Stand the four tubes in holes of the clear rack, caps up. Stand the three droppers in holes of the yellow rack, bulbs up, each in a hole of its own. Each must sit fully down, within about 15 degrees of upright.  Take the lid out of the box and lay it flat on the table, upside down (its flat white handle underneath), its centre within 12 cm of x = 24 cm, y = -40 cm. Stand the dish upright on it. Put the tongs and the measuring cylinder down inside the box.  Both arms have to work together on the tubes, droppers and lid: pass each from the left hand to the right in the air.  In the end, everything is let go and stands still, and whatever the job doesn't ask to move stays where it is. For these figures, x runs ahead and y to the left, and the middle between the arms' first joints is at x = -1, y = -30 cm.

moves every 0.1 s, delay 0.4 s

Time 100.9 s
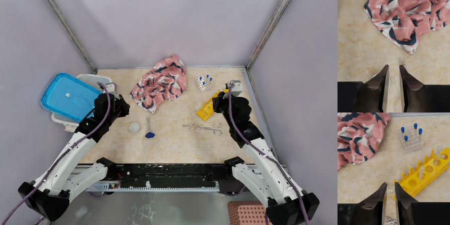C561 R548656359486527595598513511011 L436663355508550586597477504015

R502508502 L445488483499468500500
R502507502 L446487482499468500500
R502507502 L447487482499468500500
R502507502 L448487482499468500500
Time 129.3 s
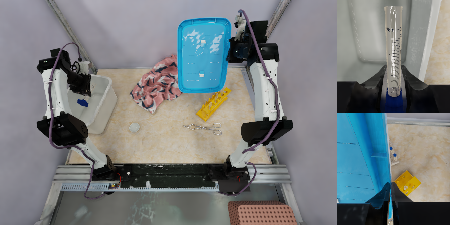C561 R562629398492559580600504507002 L385660371502593537598504483019

L491483502505501499490
L492484501505501499490
L493483502505501499490
L495484501505500499490
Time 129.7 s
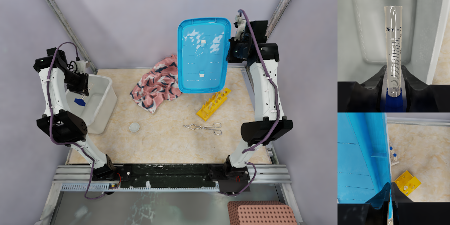C561 R562629398492559580600504507002 L382660372503593537598505481019

L497483500505500499490
L499483500506500499490
L500483500506500499490
L500483500506499499490
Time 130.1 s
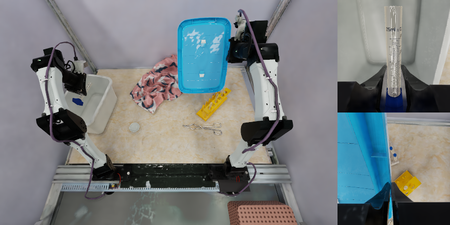C561 R562629398492559580600504507002 L379660373503593536598505479019

L500483499505499499490
L500482499505499499490
L500483499505499499490
L501487499504499499490
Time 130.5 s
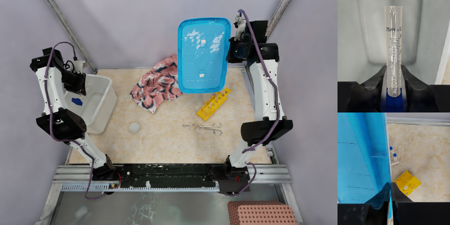C561 R562629398492559580600504507002 L378660373504593536598505479019

L503493498
L503495498
L502495498
L501495498
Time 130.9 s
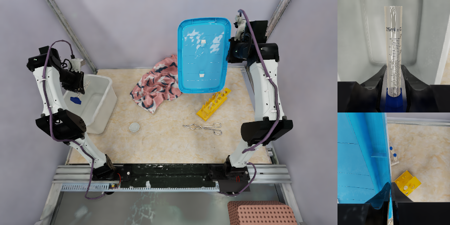C561 R562629398492559580600504507002 L378657374504592540598505480019

L501495498
L501496499
hold
hold
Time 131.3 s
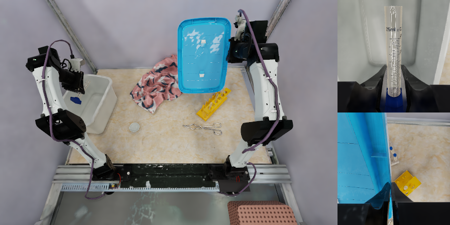C561 R562629398492559580600504507002 L378657374505592540598504479019

L500502501
L500502501
L500502501
L500502501
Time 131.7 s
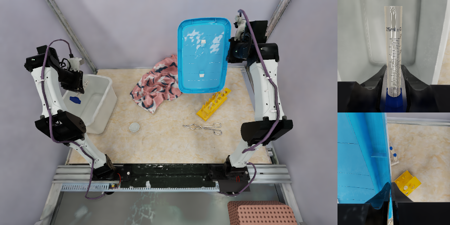C561 R562629398492559580600504507002 L378656373504591541598505480019

L499502501
L499502501
L499502500
L499502501
L499509501
L499516501
L500531502498501500490
L501540503
L500538506500501501490
L497538508
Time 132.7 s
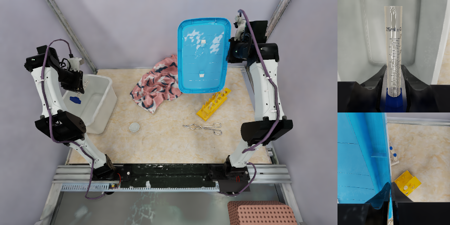C561 R562629398492559580600504507002 L378656373504591541598504480019

L496537510503501502490
L497539509503501502490
L497541509503501502490
L497542510503501502490
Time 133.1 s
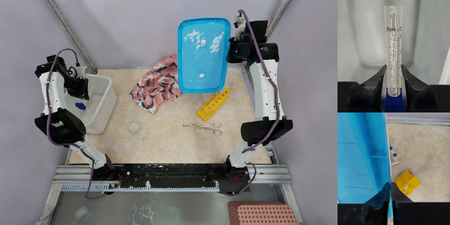C561 R562629398492559580600504507002 L379668371507593535598500480019

L497542510503501502490
L497543510502501502490
L497547509
L498549508500501501490
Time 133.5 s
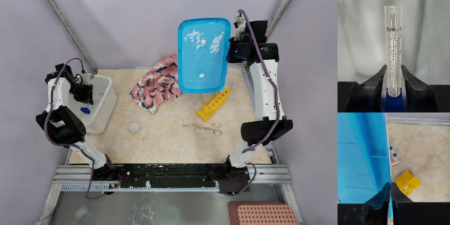C561 R562629398492559580600504507002 L379683372508594533598499480019

L499552506
L499553505
L500545502
L501537501
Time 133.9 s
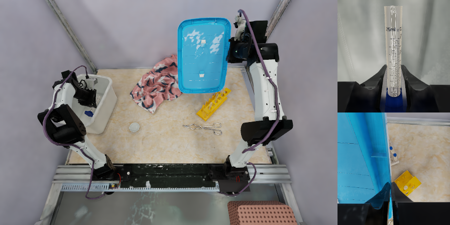C561 R562629398492559580600504507002 L378693373507593535598500480019

L501527501
L501521501
L501518500
L502516498
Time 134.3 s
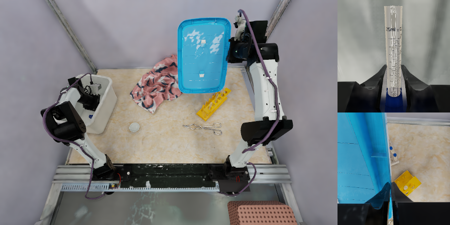C561 R562629398492559580600504507002 L378705373508594534598499480019

L503516497496501500490
L503516496496501499490
L503516495496500499515
L503513496496500500515
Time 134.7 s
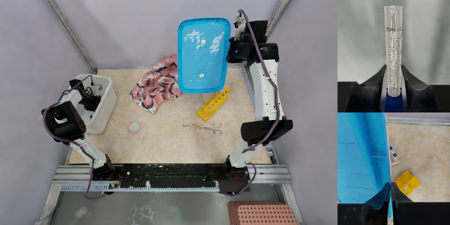C561 R562629398492559580600504507002 L378708374507593537598501480019

L502508497498500500514
L501503499
hold
hold
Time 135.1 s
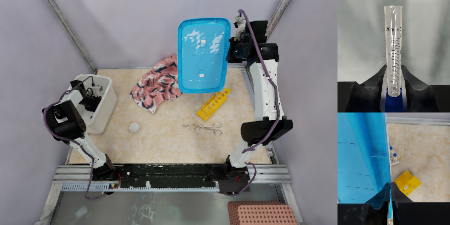C561 R562629398492559580600504507002 L378710374507593535598500480025

hold
hold
hold
L499496500
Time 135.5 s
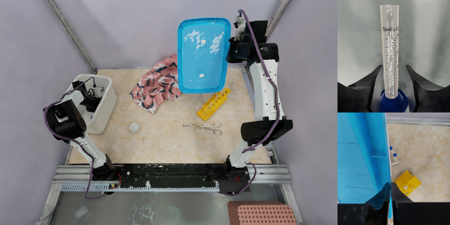C561 R562629398492559580600504507002 L379712373508594534598500479033

L499492500
L500478499
L500464499
L498441500502500501500
L495421503505500502500
L496406501507499503500
L498425498506500502500
L501427493504500501500
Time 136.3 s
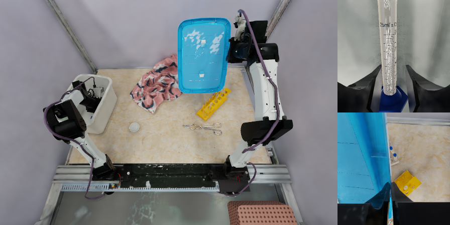C561 R562629398492559580600504507002 L379711372508595531598498480033

L503430489501500500500
L503420490501500500500
L508416492503502501500
L515425488502503500500
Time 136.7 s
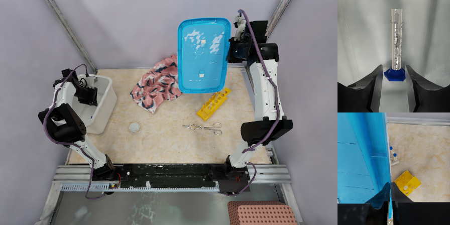C561 R562629398492559580600504507002 L378689376505592538598502480033

L531453482498507498500
L543476479496510497500
L545492481495511496500
L548493482498511497500
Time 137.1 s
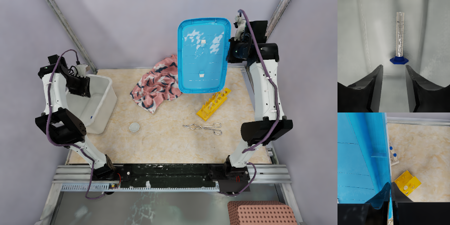C561 R562629398492559580600504507002 L377666377503590544598507480033

L546489482502511498500
L549488483504511498500
L551487487505512498500
L550487491506512498500
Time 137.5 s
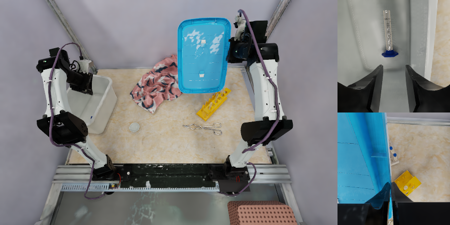C561 R562629398492559580600504507002 L386660375507591540596505473033

L548490493506511498500
L547492493505511497500
L547492492506511497500
L546491493506511497500
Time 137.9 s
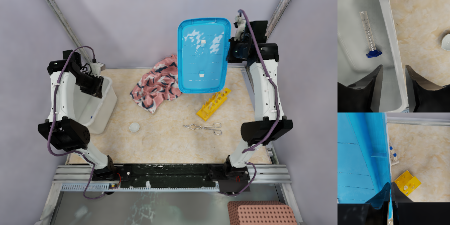C561 R562629398492559580600504507002 L401660369513592537592502461033

L547491492506511497523
L547491492506511497523
L546492492506511497517
L546495492505510497500
